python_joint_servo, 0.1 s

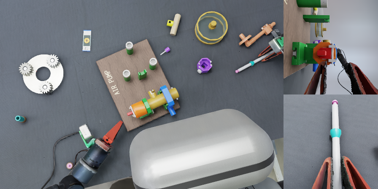R joints 8 122 -117 47 -74 -118, 359 -411 12, -19 72 -67, 97 23 -3, 9. L joints 29 123 -55 14 -38 -38, 253 117 99, 62 -79 3, -2 2 100, 26. Camera 166 75 1037, 17 -5 -98, -26 -96 0
right.servo_j([0.147, 2.136, -2.050, 0.820, -1.288, -2.060])
right.gripper.move(0.009)
left.servo_j([0.514, 2.138, -0.956, 0.251, -0.664, -0.670])
left.gripper.move(0.026)

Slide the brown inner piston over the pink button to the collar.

right.servo_j([0.216, 2.060, -1.924, 0.800, -1.300, -1.976])
right.gripper.move(0.000)
